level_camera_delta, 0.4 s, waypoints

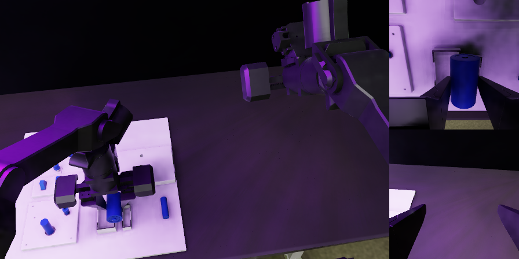R 159 425 514, -18 63 76, 97 1 22, 85. L -172 644 364, 0 100 -1, 99 0 17, 28. Camera 706, 0 75 67, 100 0 0

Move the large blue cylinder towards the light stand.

R500500500500500500500 L479501495500502500490
